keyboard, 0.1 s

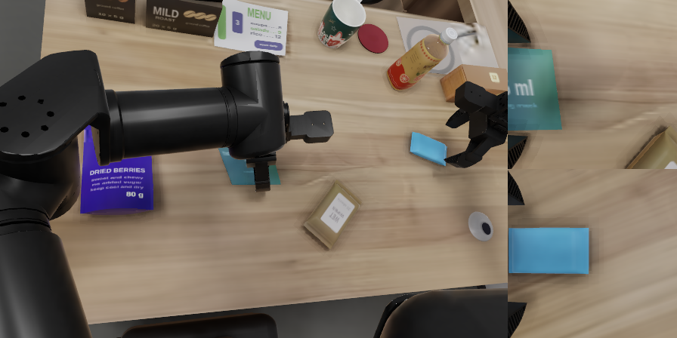R 685 684 365, -5 100 1, 27 1 96, 94. L 230 724 283, 31 95 3, 10 0 -100, 94. Camera 724, 27 90 34, 96 -29 0

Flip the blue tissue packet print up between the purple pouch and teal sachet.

R> a1 f7 s2 x17 L> r9 s1
